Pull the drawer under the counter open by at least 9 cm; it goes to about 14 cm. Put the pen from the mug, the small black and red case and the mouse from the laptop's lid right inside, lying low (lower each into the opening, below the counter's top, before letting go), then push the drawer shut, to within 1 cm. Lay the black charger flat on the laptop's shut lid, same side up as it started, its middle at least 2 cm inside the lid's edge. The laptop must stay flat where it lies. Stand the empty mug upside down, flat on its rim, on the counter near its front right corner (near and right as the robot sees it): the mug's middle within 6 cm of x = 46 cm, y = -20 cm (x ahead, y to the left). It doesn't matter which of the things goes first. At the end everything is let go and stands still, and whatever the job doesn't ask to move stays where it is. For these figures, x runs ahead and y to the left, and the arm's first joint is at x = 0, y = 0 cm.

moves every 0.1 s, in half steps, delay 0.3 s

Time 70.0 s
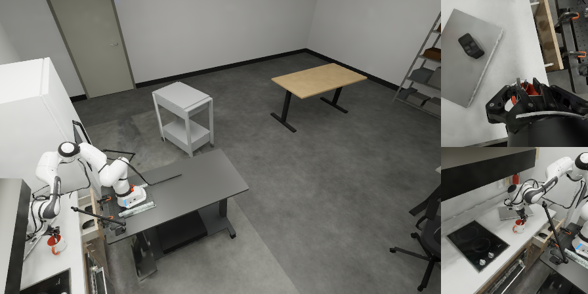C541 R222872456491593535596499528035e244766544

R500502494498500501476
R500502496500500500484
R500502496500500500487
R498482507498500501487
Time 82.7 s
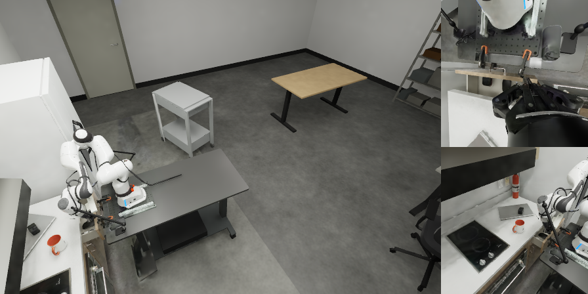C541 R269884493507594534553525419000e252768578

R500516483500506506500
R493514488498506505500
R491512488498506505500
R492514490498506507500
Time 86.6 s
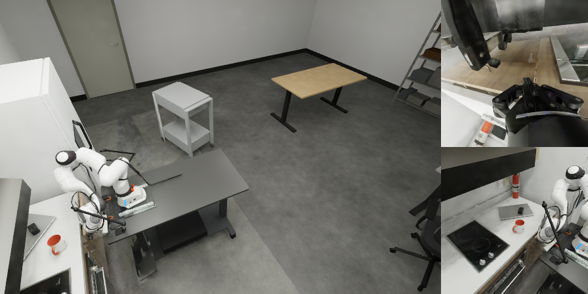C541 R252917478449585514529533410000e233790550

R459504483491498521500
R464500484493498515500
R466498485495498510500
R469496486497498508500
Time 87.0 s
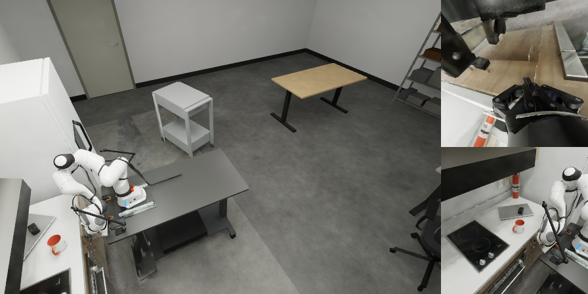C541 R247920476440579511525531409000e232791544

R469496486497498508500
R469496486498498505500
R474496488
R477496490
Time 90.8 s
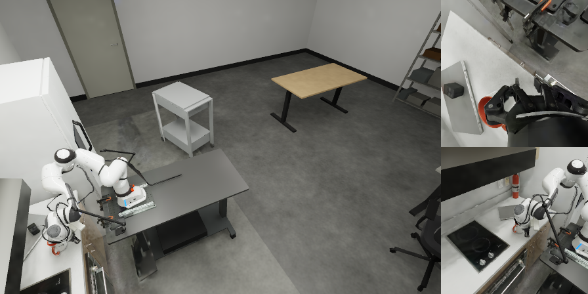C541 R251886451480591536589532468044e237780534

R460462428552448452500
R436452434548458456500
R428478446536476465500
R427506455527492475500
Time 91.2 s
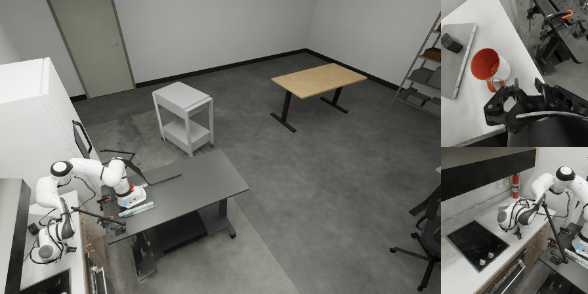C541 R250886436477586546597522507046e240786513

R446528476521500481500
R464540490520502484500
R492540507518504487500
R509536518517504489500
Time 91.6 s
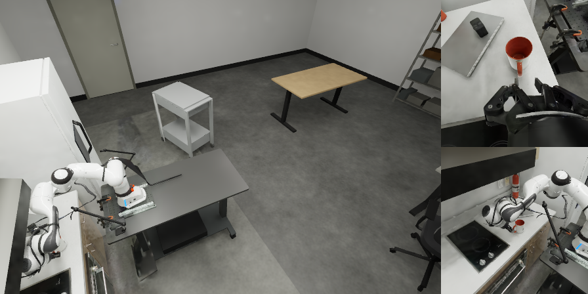C541 R234877420478582553596508528046e247790499

R520530524515504490500
R521526528515502490500
R520524531516502492500
R520524531516502492500
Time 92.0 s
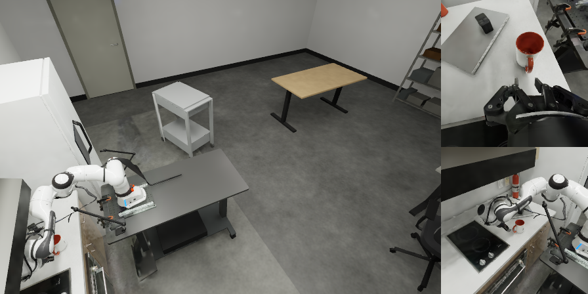C541 R229879417479582554596505528046e249794494

R518522525512502493500
R515518516508502493500
R508508510505502496500
R503498503
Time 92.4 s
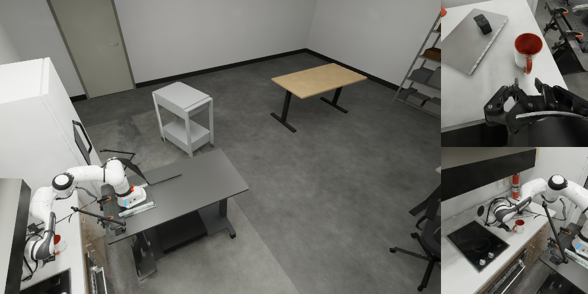C541 R230880419481580557596503528046e249795493

R502492499
R501492497
R502494499
R503494501
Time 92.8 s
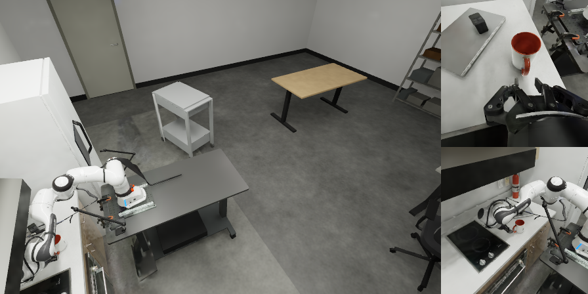C541 R231883420483578560596500527046e249798492

R503494501
R501496502
R499496503
R499496503
R499496503
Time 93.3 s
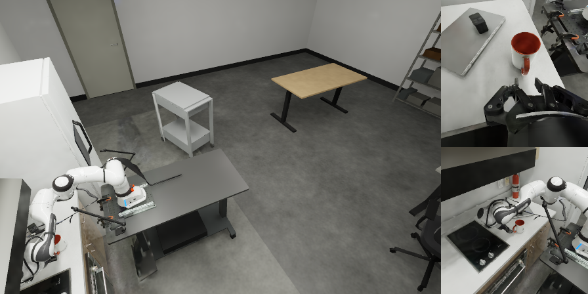C541 R232882420483578560596499527046e250798492

R497506510498498501500
R496518519
R494534530
R491548538498496501500
R491558538
R491562533494496502500
R495552521493498503500
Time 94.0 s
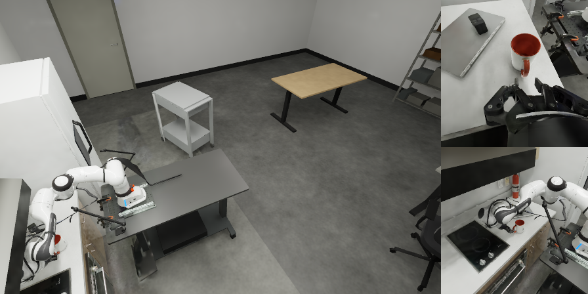C541 R231883422484578561596498528046e248798494

R497540510493498505500
R499530498493498505500
R501526491491498505500
R500524489491498505460
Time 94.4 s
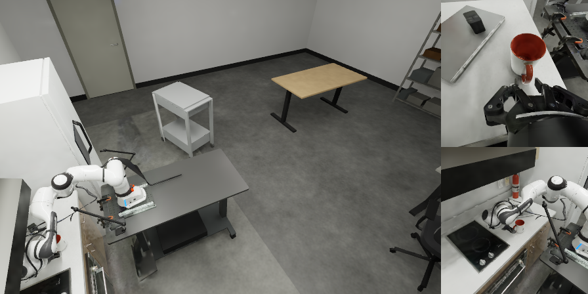C541 R230888428484577562596497528046e245798497

R498524490491500505460
R498522490491500505460
R500520494493500505466
R501516497496500501474
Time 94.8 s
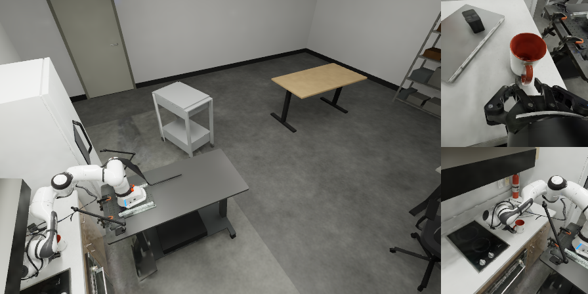C541 R230889429484577562596496529043e245798498

R500510500498500501483
R500508500498500501485
R500508500498500501485
R500508500499500498485
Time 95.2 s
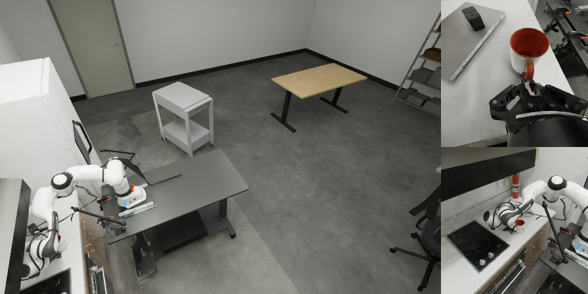C541 R230891428482578560596500529016e244798499

R500508500
R500508500
R500508500
R500508500
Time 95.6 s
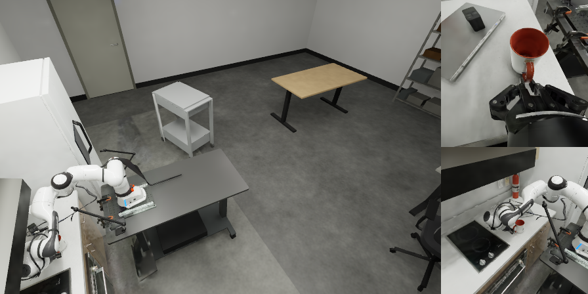C541 R230891428482578559596500529016e244798499

R500508500
R500508500
R500506500
R500506500
R495484504
R489462511
R479434519
R471404524
R460380536501502504490
R450362549506502511490
R447372580509514529490
R449390603511528545490
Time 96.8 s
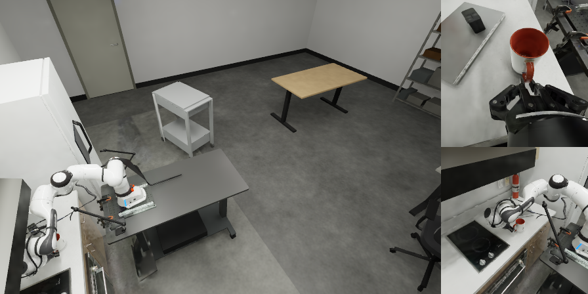C541 R227887429484581557596500527016e242797503

R454412627509542563490
R455428639509548574490
R451434647506550583490
R444436650504550588490
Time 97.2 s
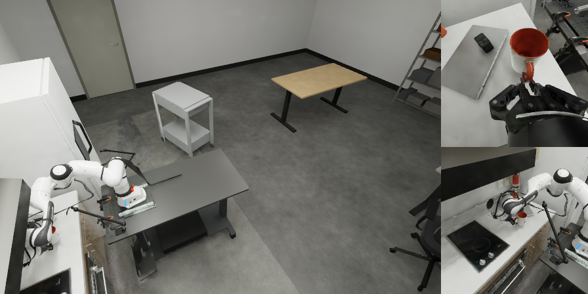C541 R219877435481580557598510519016e240790510

R441434649501546592490
R440432645497544593490
R441430642493540595490
R441430638491538595490
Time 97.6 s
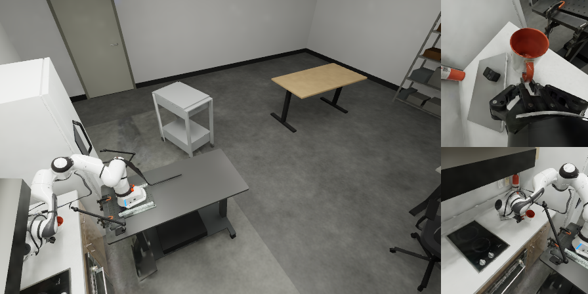C541 R211874456470571563587548488016e239782522

R440432636488536597490
R438432635486534597490
R437432633483532596490
R439430632481528595490
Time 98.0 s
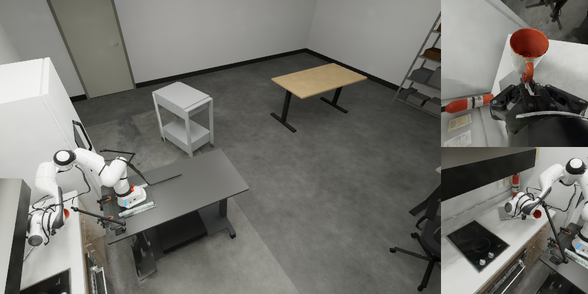C541 R204871473459561567558575468016e240774532

R438430630479526596490
R438428630479522596490
R440428630477520597490
R440428628475518597490
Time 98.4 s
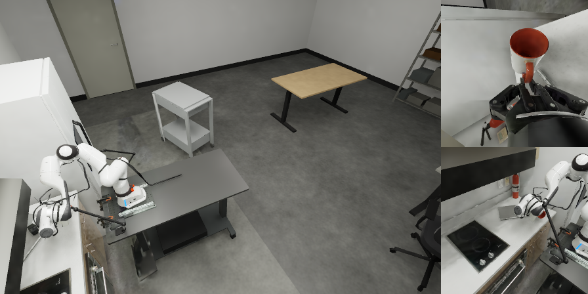C541 R195869495446547570506585448016e244767542

R439428626473514598490
R438428624472512596490
R437428622470508597490
R437426620468504596490
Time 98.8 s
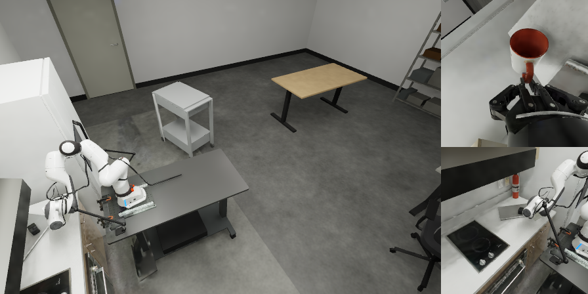C541 R187866515438532571462567436016e247762550

R442430612470502590490
R447434602474502585490
R462456568486502563490
R475474535497502542490e476534516
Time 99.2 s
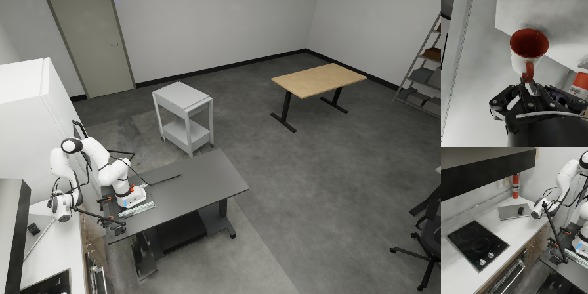C541 R179865534431517570436529429016e249760556

R487484505504500526490e468544512
R495492491506502517490
R496500491507504512490
R498508490505504509490e466556517
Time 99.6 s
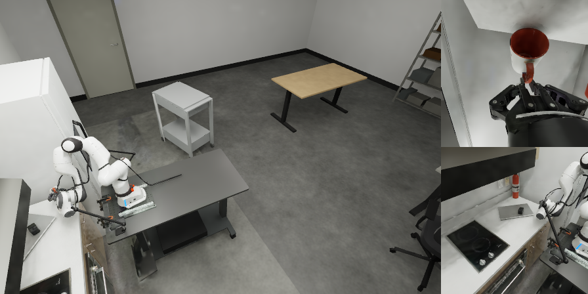C541 R175865545428507569431502427016e249762561

R496510491505504507490e467558521
R496512491503506503490
R496512495503506501490
R494512496502506499490
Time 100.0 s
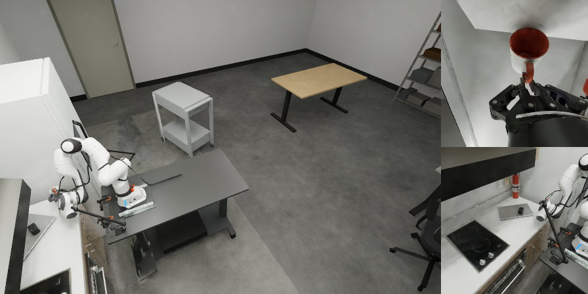C541 R175865544426502568432500426016e246766562

R492512497501506497490
R493512498499506498490e484532515
R493512498499506498490
R493512498501506497490
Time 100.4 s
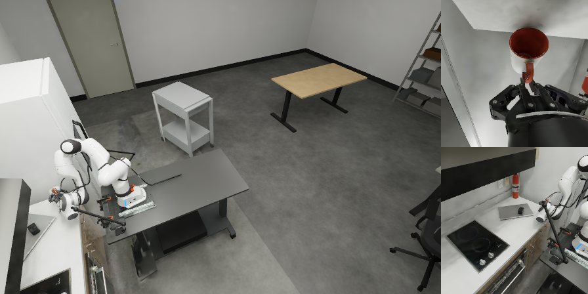C541 R176865543426499567433499426016e245769564

R493512498501506497490
R493512498500506496490
R493512498500506496490
R493512498500506496490
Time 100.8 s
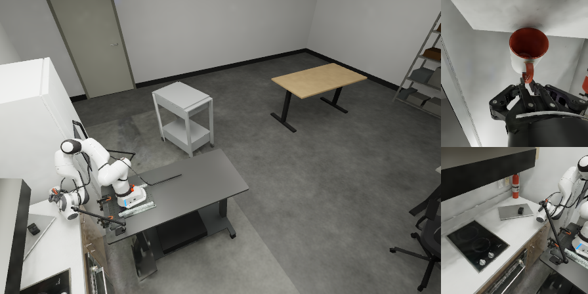C541 R176865543426499568432499426016e244770564

R492512497500506496490
R492512497502506495490
R492512497502506495490
R497514493502506495490
R500514489502506495490
R508518482502506495490
R516522475502506495490e470564522
R523524470502506495490e466574524
R526528467502506495490
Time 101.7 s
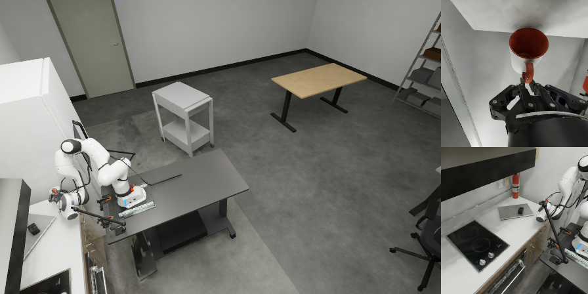C541 R176865543426500568432498426016e244770565

R527528470500508496490
R527528475502508493490
R527528475501508491490e474574521
R529528474501508491490e475578524
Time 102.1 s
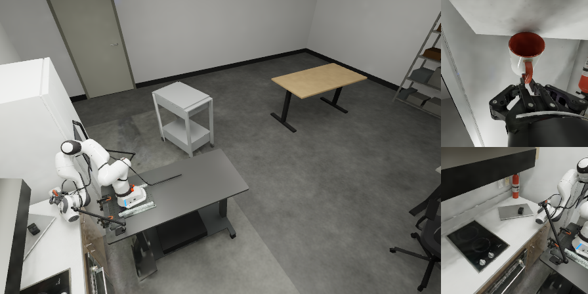C541 R179866539426499567433498426016e242775566

R534532472494508485490
R536534471490508480490
R537536473486508473490
R535536478482510470490e501564558
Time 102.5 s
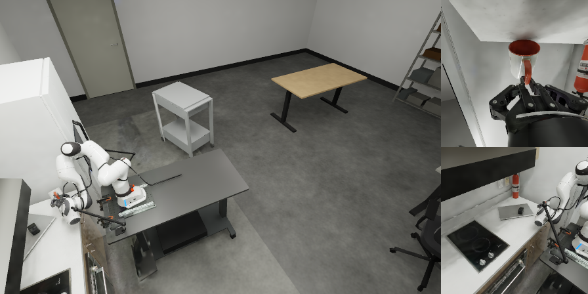C541 R183869534425503567433497425016e239781568

R532538482482510468490e506564562
R528540485481508467490
R524540489484508470490
R519536493487508473490
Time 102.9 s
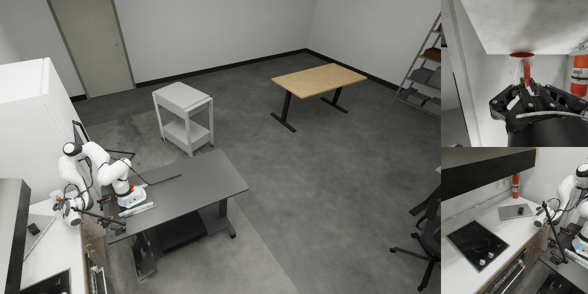C541 R188876528426517565433496425016e238789573

R513526499493508477490
R510516503497506482490e506536528
R505508507501506487490e503528520
R503504507504506488490
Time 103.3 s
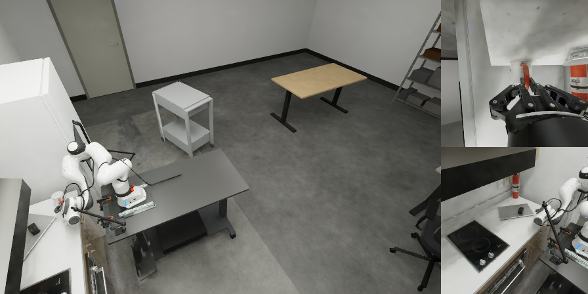C541 R192882525429533563433495426016e240795580

R502504510505506490490
R500502511505504492490
R500502511505504492490
R500502511506504493490
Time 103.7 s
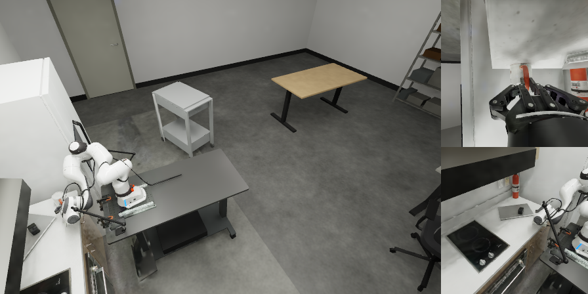C541 R193883524431537562432496427016e240797582

R500502511506504493490
R500502511505504496490
R500502511505504496490
R500502511506506498490
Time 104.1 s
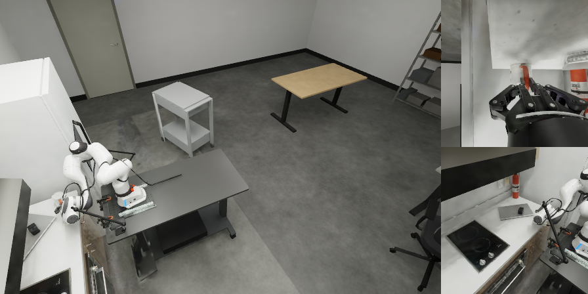C541 R193883524431538562432497427016e240798583

R499502509504504499490
R498502505
R499500503
hold
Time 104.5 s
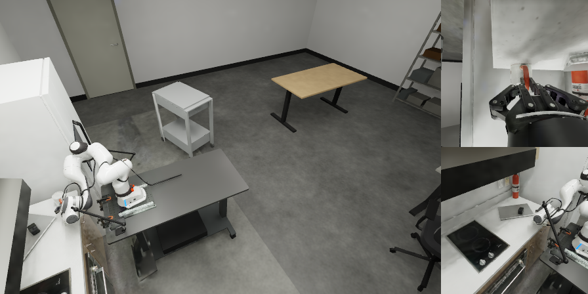C541 R193883525433538563431499427016e241798583

R500500500500502500535
R499500498500500500535
R505494492500500500534
R508482482499498503527
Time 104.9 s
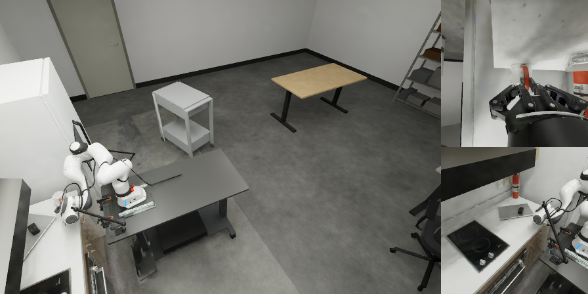C541 R193883525433538564431500428016e240799583

R523462465500498504540
R537442450500498506540e484514474
R544438442501496508534e478520465
R548444441501496508526
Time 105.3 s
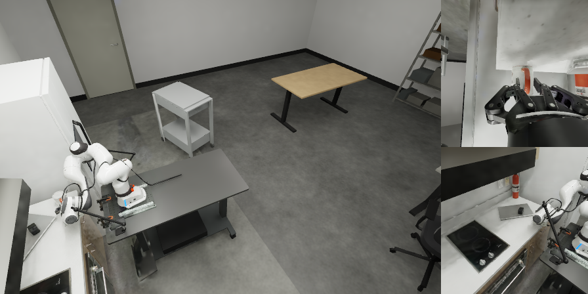C541 R195885525436540565430502429044e240800583

R534460459498496507518
R519470478498498507510
R508476493497500508500
R504478499497500510500
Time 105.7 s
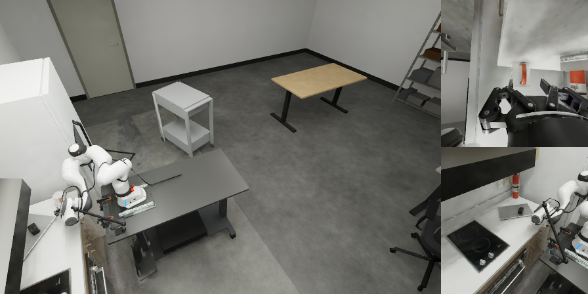C541 R200879518435539565430503428076e238803579

R502478499497500510500
R502478499497500510500
R501480497497500508500
R502484499498498507500
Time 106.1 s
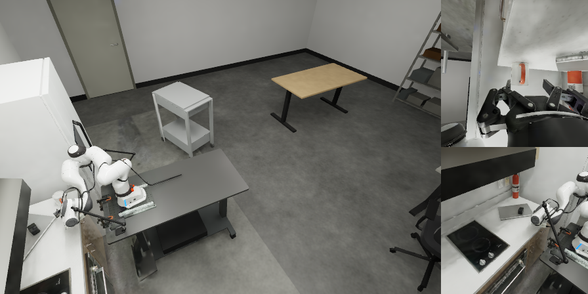C541 R202878516435539565430504428082e237805577

R500490500
R499494503
R497496503
R494496502
